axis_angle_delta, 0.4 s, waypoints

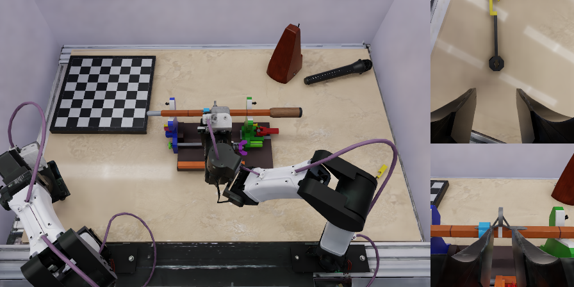R 330 -10 195, 100 1 4, 1 -100 1, 22. L 158 434 64, 42 24 -87, 47 -88 -2, 45. Camera -165 -13 957, 48 1 -88, 0 -100 -1

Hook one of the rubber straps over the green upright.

right position: 0.0 0.0 0.0; rotation: 0.88 -0.09 0.47 0.1
left position: 1.9 0.8 -5.0; rotation: 0.17 -0.59 -0.79 0.4; gripper: 4.6
